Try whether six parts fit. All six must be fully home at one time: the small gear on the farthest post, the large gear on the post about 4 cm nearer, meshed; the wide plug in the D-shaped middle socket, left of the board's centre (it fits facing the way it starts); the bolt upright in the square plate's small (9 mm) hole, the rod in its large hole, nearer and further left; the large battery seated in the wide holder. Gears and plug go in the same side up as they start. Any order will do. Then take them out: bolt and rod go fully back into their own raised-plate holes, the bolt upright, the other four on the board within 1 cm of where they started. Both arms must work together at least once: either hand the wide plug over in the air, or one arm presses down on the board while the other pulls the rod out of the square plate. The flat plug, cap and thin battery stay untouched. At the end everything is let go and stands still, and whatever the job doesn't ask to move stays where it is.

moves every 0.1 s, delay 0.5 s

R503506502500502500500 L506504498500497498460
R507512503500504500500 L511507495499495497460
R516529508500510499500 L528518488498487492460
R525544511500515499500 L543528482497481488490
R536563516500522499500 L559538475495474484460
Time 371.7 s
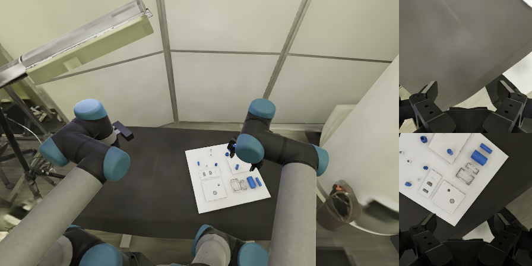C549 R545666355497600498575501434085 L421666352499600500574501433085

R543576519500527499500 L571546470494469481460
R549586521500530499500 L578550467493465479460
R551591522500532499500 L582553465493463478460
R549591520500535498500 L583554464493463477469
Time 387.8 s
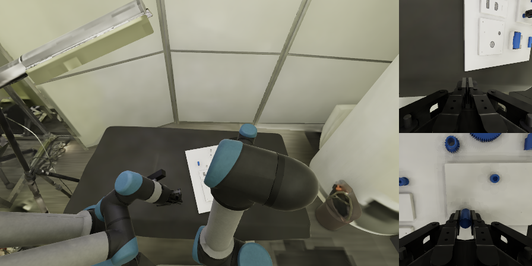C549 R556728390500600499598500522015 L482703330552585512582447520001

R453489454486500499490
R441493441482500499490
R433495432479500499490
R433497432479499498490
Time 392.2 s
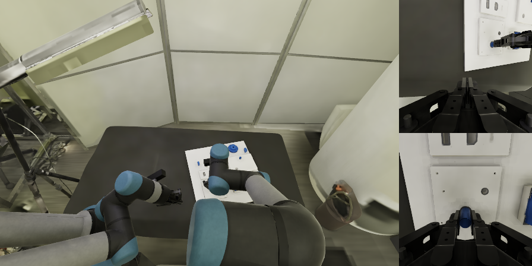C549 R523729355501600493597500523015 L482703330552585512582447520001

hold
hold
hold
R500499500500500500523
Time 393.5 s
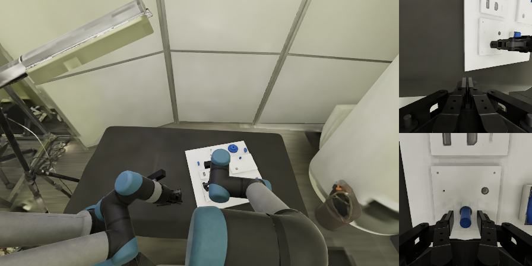C549 R523730354500600498597500523038 L482703330552585512582447520001

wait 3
R501493501
R501485501
R505471506
R510459512
R526463531
R540470549
R554481566
R563490577
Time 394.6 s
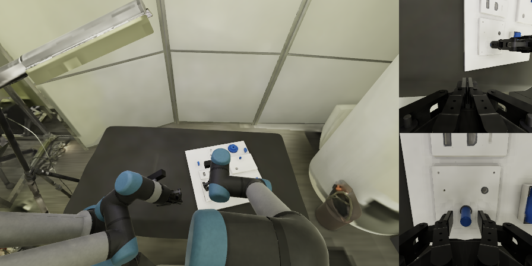C549 R523727355500600498597500523038 L482703330552585512582447520001

R569496584
R572499587501501500500
R571501585
R569502582
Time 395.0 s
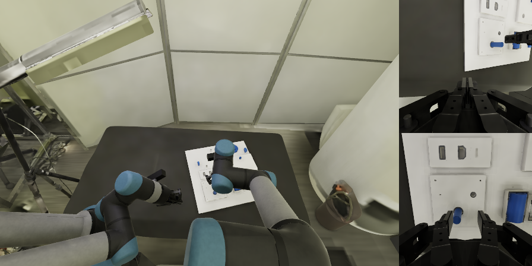C549 R529719363500600499597500523038 L482703330552585512582447520001

R560505571
R552508561
R540517547
R531524536
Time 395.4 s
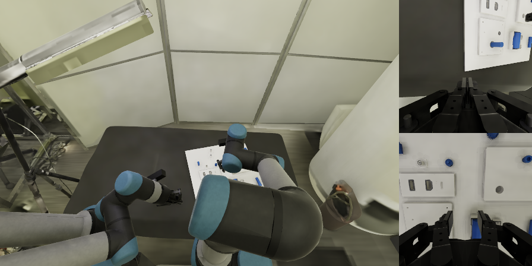C549 R545717383500600499597500522038 L482703330552585512582447520001

R522532524
R515538516
R509536509
R506532505
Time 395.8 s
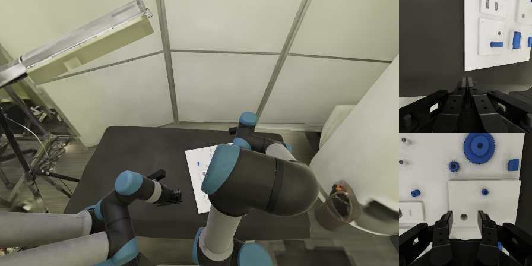C549 R558718401500600500598500522038 L482703330552585512582447520001

R503523502
R502516500
R501510499
R501507498
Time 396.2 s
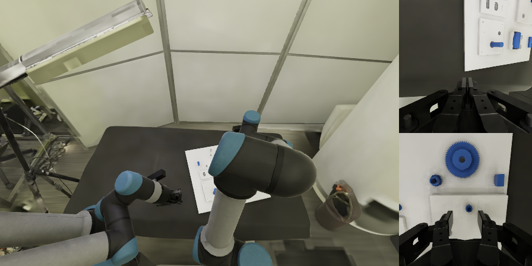C549 R563725406500600500598500522038 L482703330552585512582447520001

R501505498
R501503498
hold
hold
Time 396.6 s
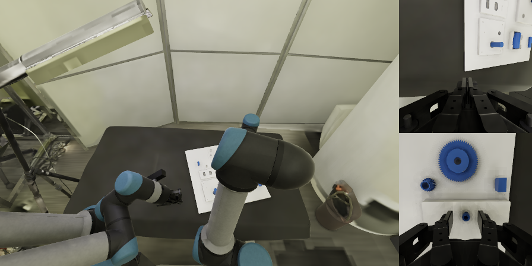C549 R563730407500600500598500522038 L482703330552585512582447520001

hold
R499498501
R499498501
R499498501
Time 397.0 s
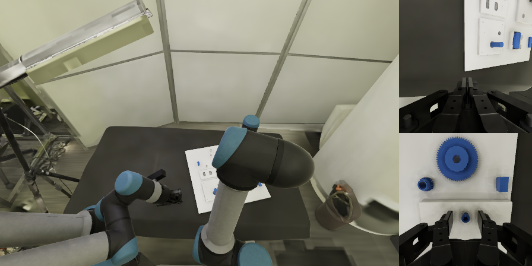C549 R564731407500600500598500522038 L482703330552585512582447520001

R500498501
R500498501
R500498501
R500498501
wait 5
R500501500500500500462
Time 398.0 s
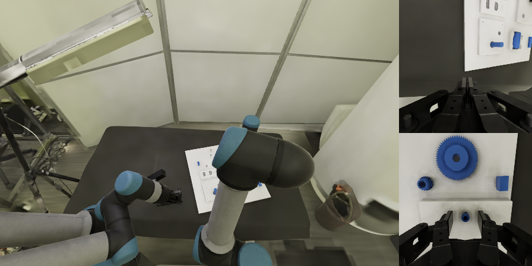C549 R564731407500600499598500522038 L482703330552585512582447520001

R500501500500500500462
R500501500500500500462
hold
R500501500500500500475
R500501500500500500488
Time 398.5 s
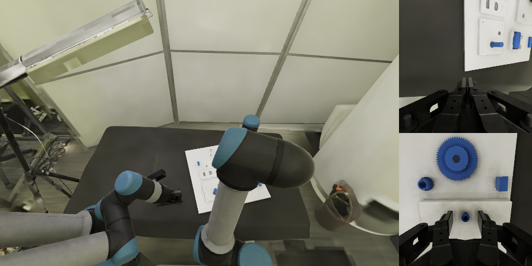C549 R564731407500600500598500522038 L482703330552585512582447520001

R500501500500500500489
R500501499500500500489
hold
hold
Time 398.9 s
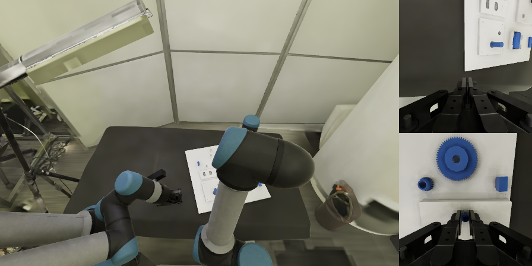C549 R564731407500600500598500522011 L482703330552585512582447520001

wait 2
R500498500
R500495500
R500491500
R500488501
R500484501
R500481501
R490479489497500500490
R479478478494500500490
R461482458489500501490
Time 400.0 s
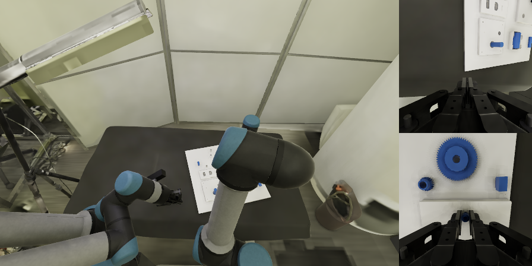C549 R564730407500600500598500522011 L482703330552585512582447520001

R447487441485500501490
R436492428482500501490
R429495420480500501490
R430497420480499500490
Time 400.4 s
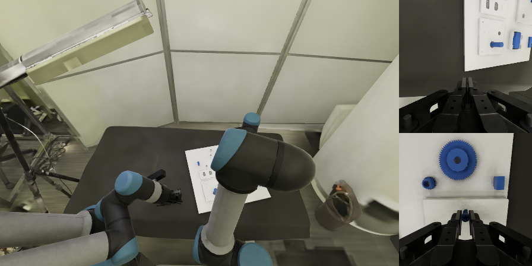C549 R563726406500600498598500522011 L482703330552585512582447520001

R433497423480499500490
R443502434483499500490
R452507444486500500490
R466512459490500500490
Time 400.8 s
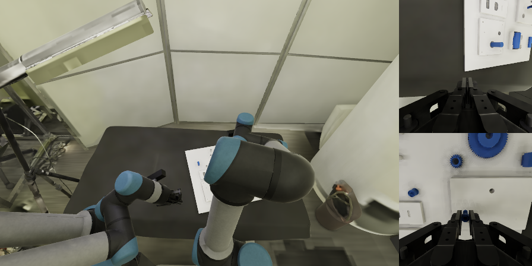C549 R550724392499599486598504522011 L482703330552585512582447520001

R477515472494500500490
R487512483497500500490
R493509491
R497505495
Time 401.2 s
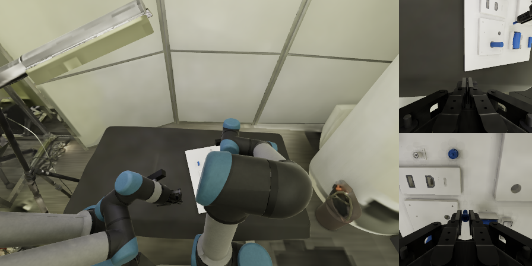C549 R535724374499596470597507521011 L482703330552585512582447520001

R498503498
R499502499
hold
hold
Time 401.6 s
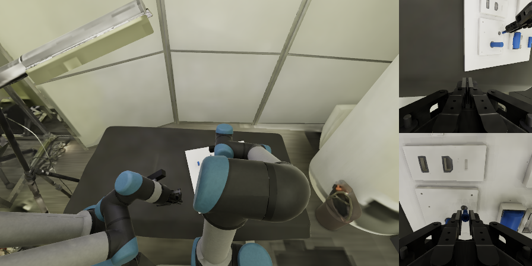C549 R530727368500594466597508521011 L482703330552585512582447520001

hold
hold
hold
R500501499
